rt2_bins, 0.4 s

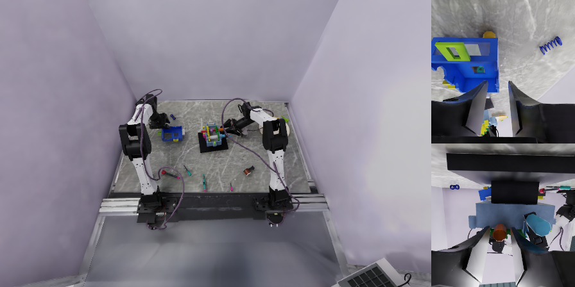R 431 -54 92, -9 78 -62, -99 -13 -2, 34. L 471 296 90, 25 -5 -97, 97 9 24, 33. Camera -196 22 937, 53 -3 -85, -2 -100 2

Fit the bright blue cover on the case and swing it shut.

0 128 128 128 128 128 128 155 130 125 122 128 127 128 154
